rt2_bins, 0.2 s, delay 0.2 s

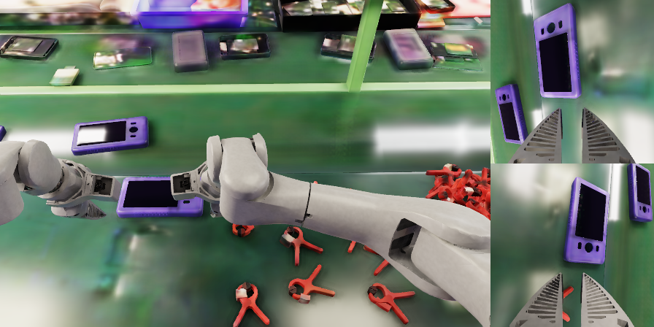R 587 64 56, 42 15 -90, 89 10 43, 34. L 583 315 63, 44 -4 -90, -89 8 -44, 37. Camera 28 4 813, 67 -1 -75, -2 -100 0

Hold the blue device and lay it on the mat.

0 117 116 143 138 154 116 100 136 104 145 129 152 136 50
